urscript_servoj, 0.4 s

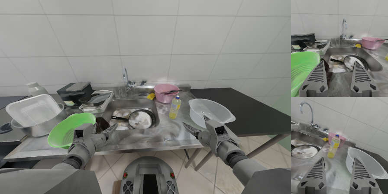R joints -145 -11 10 -167 -6 -24 -2, 226 -268 323, 94 -2 -34, 10 -94 33, 119. L joints 144 -5 -9 -166 -6 24 -6, 216 267 305, 93 1 -37, 2 -100 1, 119. Base. Camera -110 25 718, 84 0 -55, 0 -100 -1
servoj([-2.5255, -0.1877, 0.1795, -2.9156, -0.1022, -0.4204, -0.0263]) # right
rq_move(2) # right
servoj([2.5112, -0.0859, -0.1623, -2.9020, -0.1007, 0.4185, -0.1119]) # left
rq_move(3) # left
set_base([0.000, 0.000, 0.0000])

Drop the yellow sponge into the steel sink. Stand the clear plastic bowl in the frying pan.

set_base([0.020, 0.002, -0.0011])
